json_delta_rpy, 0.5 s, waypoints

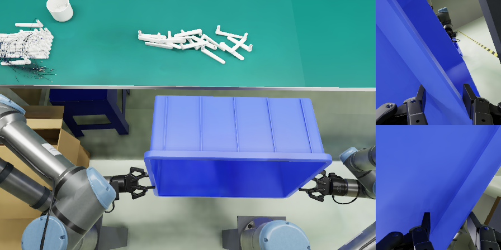R 233 -556 445, 10 98 -15, -90 3 -43, 47. L 232 91 446, 10 -99 -3, -90 -8 -42, 47. Camera 20 -44 1694, 36 -1 -93, 1 -100 2

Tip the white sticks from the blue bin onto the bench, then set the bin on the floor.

{"right": {"position": {"x": -5.9, "y": -11.1, "z": -25.7}, "rotation": {"roll": 0.5, "pitch": 2.8, "yaw": 0.2}, "grip": 0.27}, "left": {"position": {"x": -4.2, "y": -14.7, "z": -24.1}, "rotation": {"roll": 0.0, "pitch": 2.7, "yaw": 0.4}, "grip": 0.28}}
